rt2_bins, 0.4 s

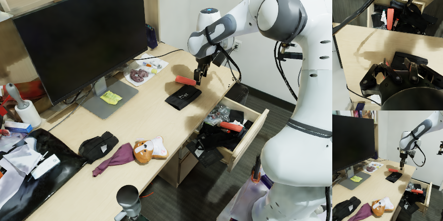R 566 -346 83, 0 -3 -100, -24 97 -3, 67. Camera 44 445 830, 48 -50 -72, -72 -69 0

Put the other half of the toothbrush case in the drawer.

0 180 130 127 128 128 133 59
